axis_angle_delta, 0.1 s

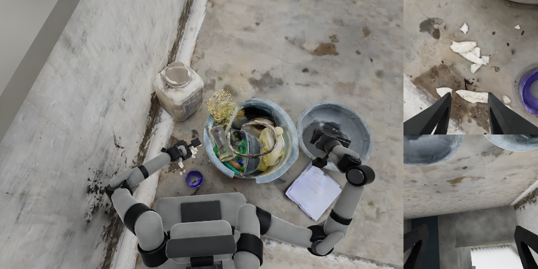R 364 -540 523, 73 -23 -64, 40 91 13, 89. L 444 59 170, 28 -23 -93, -89 -42 -16, 39. Camera 61 -8 1404, 36 -2 -93, -7 -100 -1

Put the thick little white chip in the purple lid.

right position: 0.0 0.0 0.0; gripper: 9.0
left position: 2.5 -0.4 -1.9; rotation: -0.59 -0.33 0.74 8.6; gripper: 4.0
